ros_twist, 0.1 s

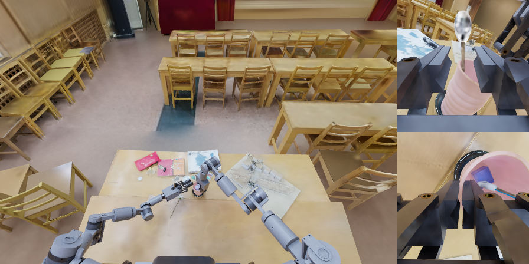R 525 -38 119, 8 6 -99, 80 59 10, 3. L 568 42 150, 53 -85 -7, -76 -50 42, 26. Camera -54 -45 1370, 68 2 -73, 1 -100 -2

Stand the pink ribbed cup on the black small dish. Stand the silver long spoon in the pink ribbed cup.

right_twist: {linear: {x: 0.003, y: 0.006, z: 0.012}, angular: {x: 0.03, y: 0.00, z: -0.03}}
right_gripper: {position: 0.020}
left_twist: {linear: {x: -0.081, y: 0.139, z: 0.033}, angular: {x: 0.00, y: 0.00, z: 0.00}}
left_gripper: {position: 0.039}
